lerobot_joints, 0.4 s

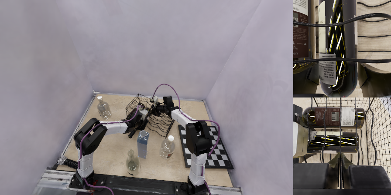R joints 19 118 88 -11 -37 -27, 470 -44 122, 36 77 -53, 90 -43 -1, 3. L joints -36 112 64 4 -10 -3, 403 44 40, 67 -28 -69, -45 -89 -8, 74. Camera -94 -27 873, 70 3 -72, 8 -100 3
{"right_j1.pos": 19.1, "right_j2.pos": 117.7, "right_j3.pos": 87.7, "right_j4.pos": -10.7, "right_j5.pos": -36.6, "right_j6.pos": -27.3, "right_grip.pos": 4, "left_j1.pos": -36.1, "left_j2.pos": 111.9, "left_j3.pos": 64.3, "left_j4.pos": 4.1, "left_j5.pos": -10.2, "left_j6.pos": -3.0, "left_grip.pos": 84}

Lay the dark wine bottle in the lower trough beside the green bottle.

{"right_j1.pos": 19.1, "right_j2.pos": 118.1, "right_j3.pos": 87.5, "right_j4.pos": -10.2, "right_j5.pos": -36.6, "right_j6.pos": -27.5, "right_grip.pos": 0, "left_j1.pos": -36.1, "left_j2.pos": 112.1, "left_j3.pos": 64.5, "left_j4.pos": 3.1, "left_j5.pos": -10.1, "left_j6.pos": -3.2, "left_grip.pos": 96}
